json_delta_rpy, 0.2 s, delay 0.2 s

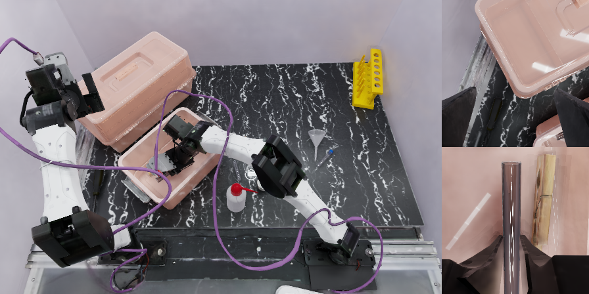R 280 201 25, -16 57 -80, 73 62 29, 18. L 335 428 297, 76 28 -59, 35 -94 0, 91. Camera -176 11 941, 50 3 -86, 1 -100 -3

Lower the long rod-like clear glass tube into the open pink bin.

{"right": {"position": {"x": -0.5, "y": 0.2, "z": 0.1}, "grip": 0.13}}
